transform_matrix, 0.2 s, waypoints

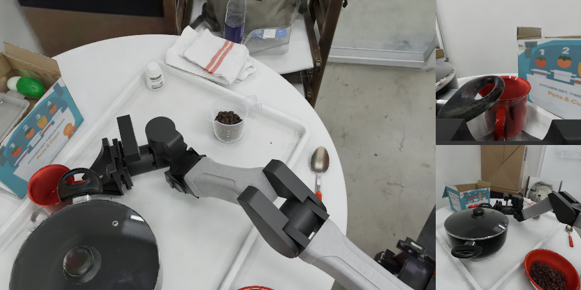R 685 39 33, 66 75 0, 75 -66 -1, 34. Camera 268 206 776, 27 -45 -85, -85 -52 0
matrix: 0.007 0.752 0.659 0.685 -0.008 -0.659 0.752 0.039 1.000 -0.010 0.001 0.033; gripper: 0.034

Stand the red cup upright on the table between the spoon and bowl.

matrix: -0.003 0.748 0.663 0.684 -0.012 -0.663 0.748 0.043 1.000 -0.005 0.011 0.035; gripper: 0.026
